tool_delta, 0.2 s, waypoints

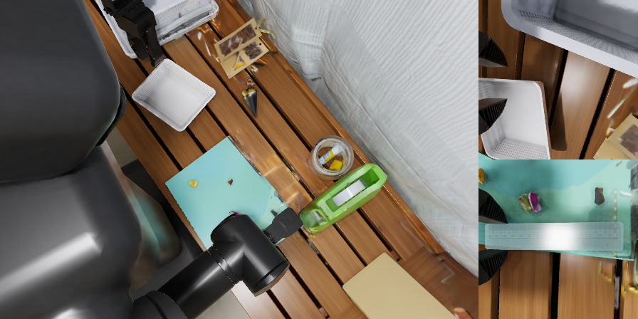R 20 1086 22, -1 100 -1, 63 0 -78, 30. L -221 1017 502, 12 93 -35, 76 -31 -57, 38. Camera 1104, 0 97 23, 100 0 0

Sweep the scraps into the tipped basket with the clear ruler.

R500500500500500500470 L499500503499499503499
